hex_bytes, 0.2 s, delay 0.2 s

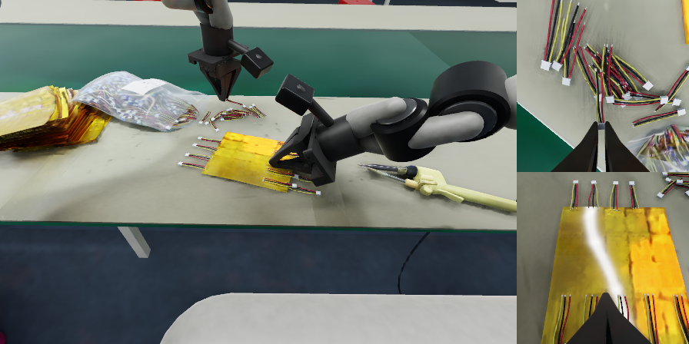R 33 288 304, -76 62 21, 27 0 96, 0. L -71 271 489, 0 100 0, -60 0 -80, 5. Base. Camera 302, 1 72 70, 100 -1 0

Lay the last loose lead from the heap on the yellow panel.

8017FC801800800800FFF800800800800800800FFF800800800
